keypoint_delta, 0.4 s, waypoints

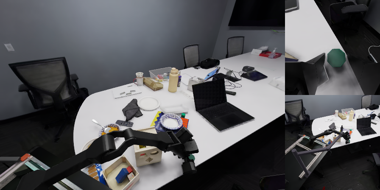R 239 632 346, 66 75 5, -1 8 -100, 52. Camera 667, -2 54 84, 100 4 0

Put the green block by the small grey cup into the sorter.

R500500501500502478500498522
